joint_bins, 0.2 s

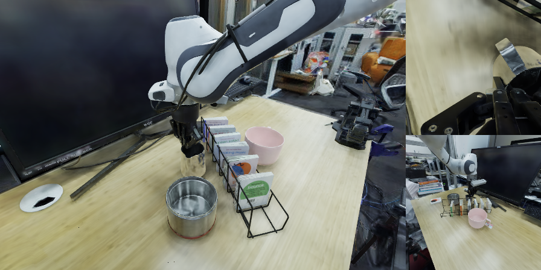R joints 12 47 5 -78 -6 128 -67, 718 192 73, 3 -3 -100, -99 10 -3, 4. Camera 360 512 432, 57 -62 -54, -73 -69 3

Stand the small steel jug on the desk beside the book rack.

127 128 128 127 128 129 127 1
